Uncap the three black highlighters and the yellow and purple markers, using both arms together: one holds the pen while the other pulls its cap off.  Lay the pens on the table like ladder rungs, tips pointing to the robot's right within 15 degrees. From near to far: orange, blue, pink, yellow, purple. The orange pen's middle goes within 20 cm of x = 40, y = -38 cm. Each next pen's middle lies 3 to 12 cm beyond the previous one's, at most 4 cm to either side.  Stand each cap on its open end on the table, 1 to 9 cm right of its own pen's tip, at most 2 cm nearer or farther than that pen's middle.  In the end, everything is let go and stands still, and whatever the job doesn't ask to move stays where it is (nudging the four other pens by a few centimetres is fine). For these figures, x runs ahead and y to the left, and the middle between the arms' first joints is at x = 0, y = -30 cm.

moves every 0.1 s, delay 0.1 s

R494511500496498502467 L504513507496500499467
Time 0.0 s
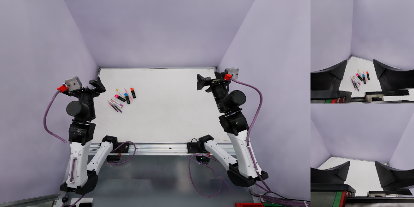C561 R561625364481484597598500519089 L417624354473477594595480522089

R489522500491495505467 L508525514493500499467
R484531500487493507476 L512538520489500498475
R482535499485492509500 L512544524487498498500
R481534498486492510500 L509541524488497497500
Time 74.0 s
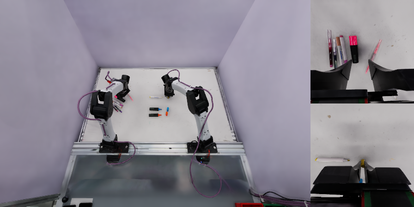C561 R524743401501595533600499501012 L427734399454583533555497584055

R502503498 L485490505510492504500
R502503498 L487488505509494504500
R502503498 L489485505507496504500
R502503498 L489486504506496504500
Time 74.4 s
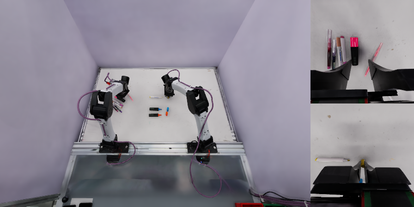C561 R524743401501595533600499501012 L426735399452581534551494586055

R502503498 L490486502506497504500
R502503498 L490487502505497504500
R502502498 L491488502505497504500
R501502498 L493492502503498503500
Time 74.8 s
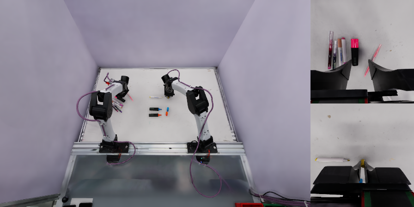C561 R524743401501595533600499501012 L424733399451579536549492587055

R501503498 L496498501
R501502497 L498502499
R501502498 L500502499
R501502498 L501503499
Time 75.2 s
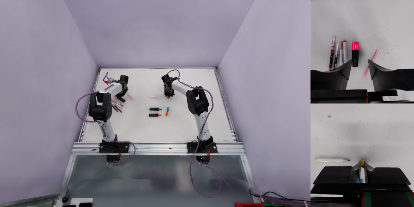C561 R524743401501595533600499501012 L423731400448577537548491587055

R500502497 L501502499
R500502497 L501502499
R500502497 L501502499
R501502498 L501502499
R501502498 L501502499
R501502498 L501502499
R501502498
R500502497
R500502497
R500502497 L500503498499502500495
R501502498 L498505497499503500495
R501502498 L497507496498504500500
R501502498 L496505497499505500500
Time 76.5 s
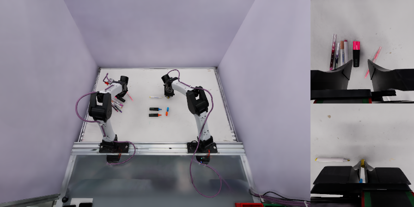C561 R524743401501595533600499501012 L422733399448577536548493587051

R500502497 L498504500499504499500
R500502497 L500504501499503499500
R500502498 L503504502499503498500
R501502498 L503506502498502499500
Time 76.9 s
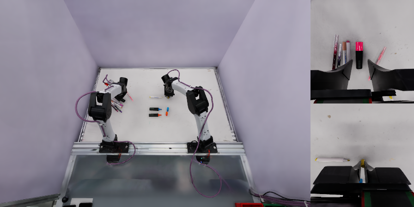C561 R524743401501595533600499501012 L421735397447578535550495586051

R501502498 L503509501498502499500
R501502498 L503510500497502499500
R501502498 L503513499496502499500
R500502498 L503515498495502499500
R500502497 L502517498495502499500
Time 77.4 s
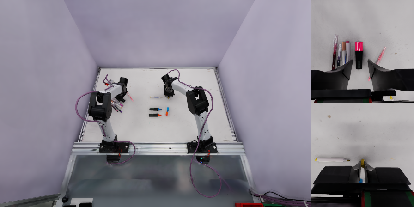C561 R524743401501595533600499501012 L421736397447578535550496586051

R500502497 L502516498495502499500
R501502498 L503514498496502499500
R501502498 L503514498496502499500
R501502498 L503515498496502499500
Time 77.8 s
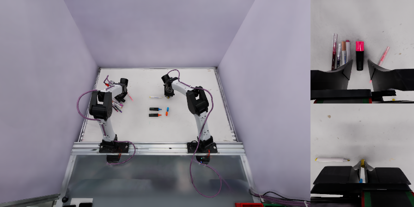C561 R524743401501595533600499501012 L421739397447578533551498586051

R500502497 L502516497495502499500
R500502498 L502517496495502499500
R500502497 L502517496495501499500
R501502498 L502515496495501499500
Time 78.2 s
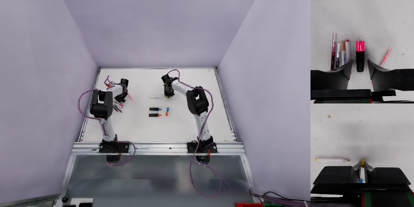C561 R524743401501595533600499501012 L421741396447579531551500586051

R501502498 L502515496495501499500
R501502498 L502515496495501499500
R501502498 L500500500500500500500
R500502497
R501502498
R500502497
R501501499 L502502500499501499465
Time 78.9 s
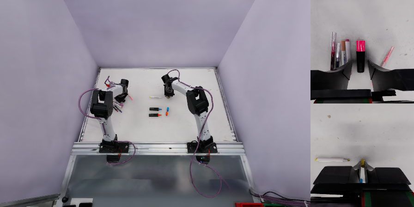C561 R524743401501595533600499501012 L421742396447579530551501586051

R500499499 L503502500499501498465
R501499499499500499540 L503503499499501498474
R500498499499500499540 L503504499499501498490
R500496499499500499538 L503504499498501498490
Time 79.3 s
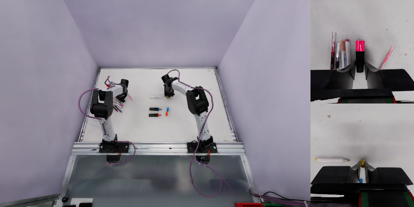C561 R525744400501595532600498501031 L421742396447579530551501586026

R499488502501500500506 L503505499498501498490
R499476503501500502505 L503493499
R498464503502500503500 L503480500498501498490
R497454503502500511500 L509466499495506494490
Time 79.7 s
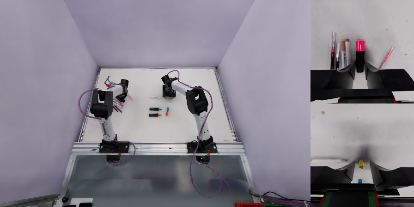C561 R526745399503595530600496501054 L420742396447579530551501586026

R493443506504500520500 L514451501493511489490
R490438509507500528500 L520447502492516485490
R490435510509501532500 L523451499490519483490
R486441507509501534500 L527465493487522482490
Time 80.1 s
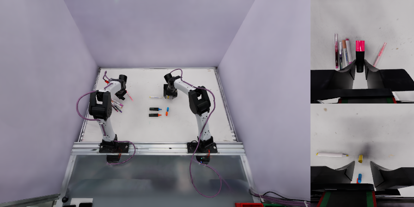C561 R526740398493596526600508499055 L423732397455584530557501582026

R479448505509500535500 L532477489485524481490
R474453503509499536500 L536485488486525480490
R472453502509500537500 L538490489488525479490
R470450503510500538500 L541496490489525479490
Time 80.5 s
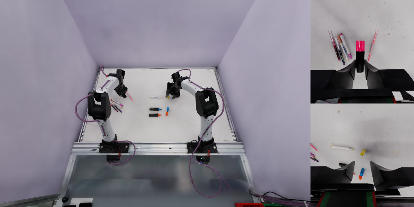C561 R525735395470592526595532497055 L430724396474593528572499570026

R469447504511500538500 L543500491490525478490
R469446503512500538500 L544501493492526478490
R469445502512500538500 L546501494494526477490
R470444502511500539500 L547499495496526477490
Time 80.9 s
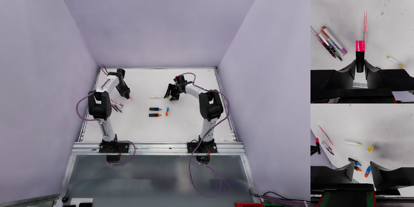C561 R520732390447581526582556493055 L439725394495597523584491554026

R470443503511499539500 L549497496497526476490
R471442503512499539500 L550496497499527476490
R472441502512498538500 L552496497500527475490
R478442505512498530500 L552495496502526475490
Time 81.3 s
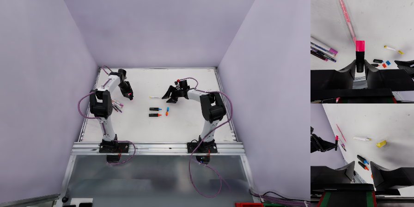C561 R514730386428564528563577489055 L448726393517597518590477537026

R483443510513498522500 L552494498504526474490
R489446513514498516500 L552494499506525473490
R493453511513498512500 L552495499507525472490
R495458508511497509500 L552496498507524472490
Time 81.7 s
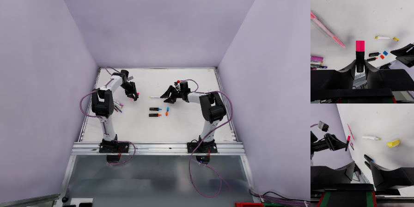C561 R510726386420551530551586490055 L459726392538591515590460518026

R496461507511497508500 L552498495507524472490
R497465506510498506500 L552498493508524471490
R497473506508498505500 L551498492509523471490
R498486504504499502500 L551497493510522470490
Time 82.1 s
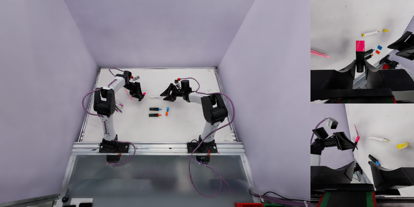C561 R510718387416544532545589497055 L470727392557581512582442499026

R499496503 L551495493511521470490
R499501503 L551494494513520469490
R500502503 L550493493514520469490
R500503502 L539492495529529476490
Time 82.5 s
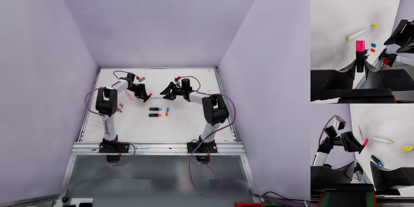C561 R509715388415541533543590500055 L482728390574567508567428481026

R500505500 L528490498545538482490
R501506499 L518489499559545488490
R501506499 L514489498567548491490
R501506500 L512486497572550492490
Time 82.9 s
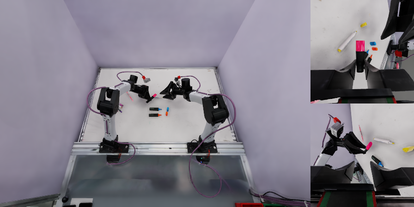C561 R509714388415541533543590500055 L487730390582556506548436440026

R500505500 L512480499575551492490
R494507501 L513477502558539491490
R487510501 L513479503539527491490
R482511501 L513482502521516492490
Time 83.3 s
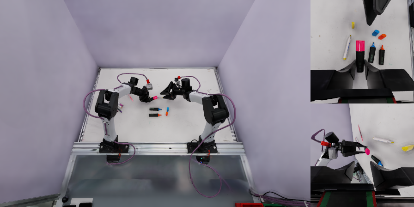C561 R509715388415542532544590499055 L488729389584554504515483403026

R480509501 L513484498511511492490
R480505502503500501500 L513485496506509492490
R483501504504500501500 L513485495504507492490
R487499505504501502500 L512485494502506493490
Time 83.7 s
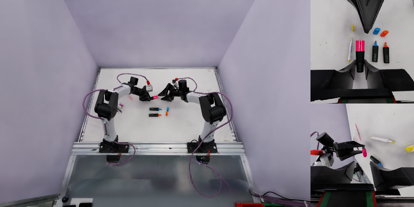C561 R505720388416544531545589496055 L488728390585552504507495400026

R488499504504501501500 L510487495501504494490
R488499503504500501500 L507490496500503496490
R486501502504500501500 L503493498
R486502502503500501500 L501498500
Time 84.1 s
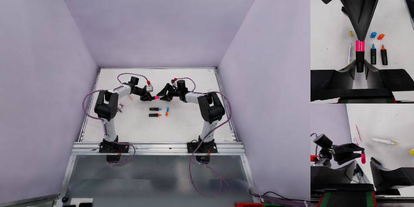C561 R503720388416544532545589496055 L491725388588547501503497400026

R488500502503500501500
R491498502503500501500
R494496503504500501500
R494496503504500501500
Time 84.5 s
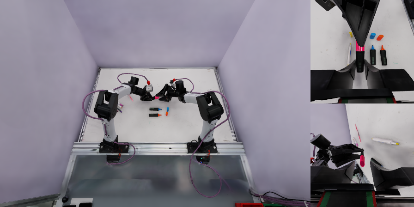C561 R501721388416544532545589496055 L491725388588547500502496400026

R495496502504499501500
R495497501503499501500
R496498501
hold
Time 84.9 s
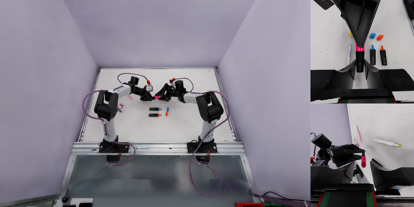C561 R500720389416543533545589498055 L491724388588547500502496400026

L499501501
L499502501
L499502501
L499502501
